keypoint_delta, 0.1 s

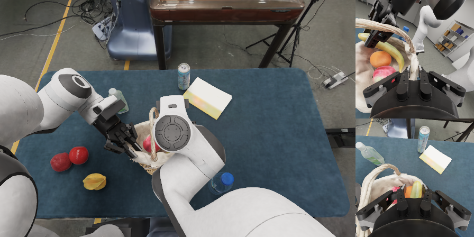R -21 648 266, -1 91 42, 100 -1 6, 48. L -158 649 175, 65 45 -61, -43 -45 -78, 21. Camera 854, -2 91 41, 100 2 0

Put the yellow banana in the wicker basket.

R507499493499498507508495507 L500500500509510517491490483
